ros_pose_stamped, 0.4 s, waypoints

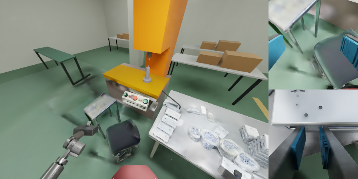R 132 -614 70, 34 -46 -82, -75 -66 6, 19. L 455 369 119, 73 -1 -68, -3 -100 -1, 74. Base. Head 0 39. Camera 56 2 857, 77 0 -63, 0 -100 0
right_pose: {position: {x: 0.1324, y: -0.6139, z: 0.0701}, orientation: {x: 0.874, y: -0.384, z: 0.260, w: 0.147}}
right_gripper: {position: 0.0186}
left_pose: {position: {x: 0.4545, y: 0.3694, z: 0.1194}, orientation: {x: -0.917, y: 0.015, z: -0.400, w: 0.001}}
left_gripper: {position: 0.0740}
base: {forward: 0.0000, left: 0.0000, turn_left: 0.000}
head: {pan: 0.000, tilt: 0.685}

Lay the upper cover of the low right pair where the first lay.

right_pose: {position: {x: 0.1223, y: -0.5354, z: 0.0752}, orientation: {x: 0.918, y: -0.279, z: 0.271, w: 0.083}}
right_gripper: {position: 0.0000}
left_pose: {position: {x: 0.4546, y: 0.3693, z: 0.1194}, orientation: {x: -0.917, y: 0.015, z: -0.399, w: 0.001}}
base: {forward: -0.0001, left: 0.0000, turn_left: 0.000}
